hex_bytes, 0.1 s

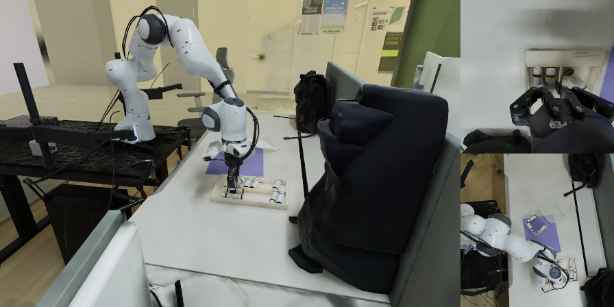R 13 543 875, 0 100 0, 19 0 98, 23. Camera 570, 0 41 91, 100 0 0

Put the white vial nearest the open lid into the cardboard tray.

7FE8007FB8008008008C9
